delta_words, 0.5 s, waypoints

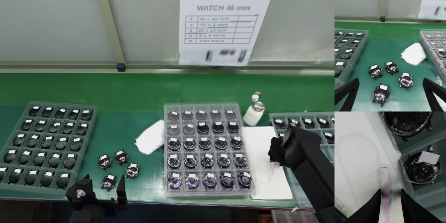R 356 694 243, 1 100 0, 91 -1 -42, 30. L -193 587 158, 3 38 93, 100 -2 -2, 99. Camera 670, -2 84 55, 100 3 0

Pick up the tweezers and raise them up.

R left 7 down 5 near 1 tipleft 1 close 30 L close 1
